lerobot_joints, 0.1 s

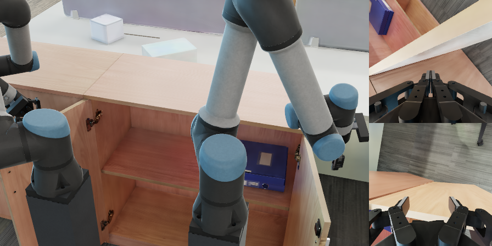R joints -247 -79 142 -163 -75 10, 339 -538 440, 30 -5 -95, -93 -26 -28, 66. L joints -140 -44 97 33 -235 -7, 355 541 367, 42 -40 -82, -59 57 -58, 1. Camera -902 -421 1336, 80 24 -55, 29 -96 0
{"right_j1.pos": -246.7, "right_j2.pos": -79.1, "right_j3.pos": 141.9, "right_j4.pos": -162.6, "right_j5.pos": -75.0, "right_j6.pos": 10.2, "right_grip.pos": 78, "left_j1.pos": -139.8, "left_j2.pos": -44.4, "left_j3.pos": 96.8, "left_j4.pos": 33.1, "left_j5.pos": -235.2, "left_j6.pos": -7.5, "left_grip.pos": 1}

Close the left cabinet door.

{"right_j1.pos": -246.6, "right_j2.pos": -79.1, "right_j3.pos": 141.9, "right_j4.pos": -162.8, "right_j5.pos": -75.0, "right_j6.pos": 10.2, "right_grip.pos": 73, "left_j1.pos": -139.8, "left_j2.pos": -44.4, "left_j3.pos": 96.8, "left_j4.pos": 33.1, "left_j5.pos": -235.2, "left_j6.pos": -7.5, "left_grip.pos": 0}
